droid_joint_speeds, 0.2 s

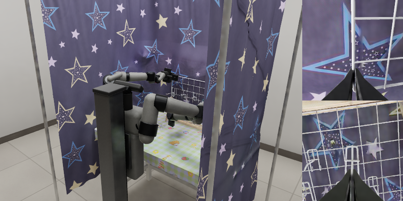R joints -68 47 -84 -121 -97 21 -65, 565 -49 155, 95 -3 -31, 7 99 14, 3. L joints 40 154 87 -98 47 28 -9, 694 87 368, 95 -23 -20, -20 4 -98, 4. Torso joints 450. Base. Camera -954 -838 857, 77 54 -34, 57 -82 0

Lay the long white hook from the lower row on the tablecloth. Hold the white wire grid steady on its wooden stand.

[0.18, 0.43, 0.14, -0.30, 0.53, 0.12, 0.60, 1.00, 0.00, 0.00, 0.00, 0.00, 0.00, 0.00, 0.00, 1.00, 0.000, 0.000, 0.000, 0.00]
